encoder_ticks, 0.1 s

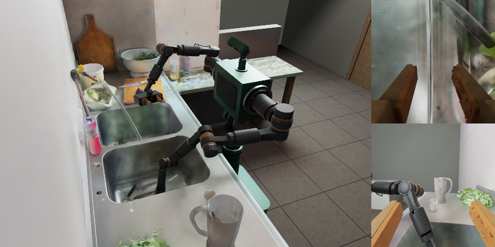R joints 9 92 100 63 89 97 -143, 502 -5 542, -15 96 25, 99 15 0, 51. L joints 1 99 71 -55 -104 50 -49, 603 319 46, 27 46 -85, -23 -82 -52, 26. Camera 787 1241 1271, -28 -77 -57, -94 34 0
2156,3096,3183,2766,3061,3150,425,51,2058,3169,2858,1418,862,2614,1491,26

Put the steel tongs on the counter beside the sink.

2156,3096,3183,2766,3061,3150,425,52,2073,3166,2859,1437,861,2612,1500,27
